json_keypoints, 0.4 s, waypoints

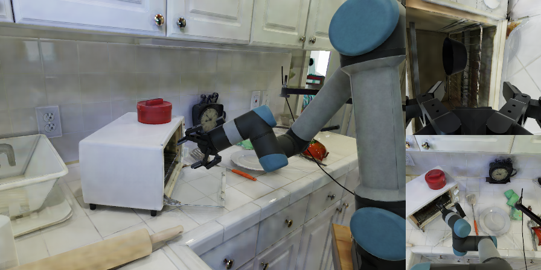R 607 21 113, 82 23 -53, -49 -20 -85, 85. Camera 241 742 441, 38 -88 -30, -91 -41 5
{"arm": {"points": [508.9, -7.4, 176.6, 632.6, 31.4, 157.6, 581.0, 10.1, 68.7]}}

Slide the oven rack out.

{"arm": {"points": [487.0, 10.6, 152.5, 611.4, 51.5, 147.5, 567.8, 38.0, 53.0]}}
